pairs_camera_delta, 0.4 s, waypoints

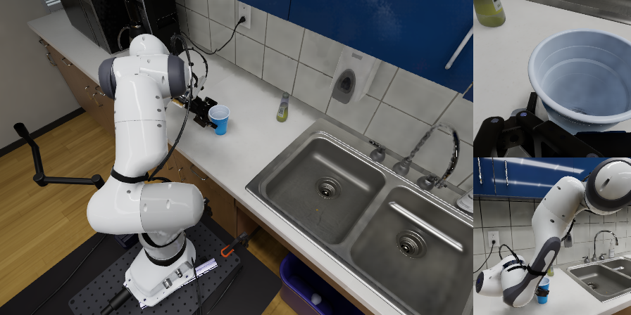R -74 -164 1245, 82 50 26, -27 75 -60, 87. Camera 1137, 0 -62 -79

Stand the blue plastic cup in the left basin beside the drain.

position x=+4 y=-3 z=-2 rotation rx=+0.4 ry=-0.6 rz=-2.4 grip=-6
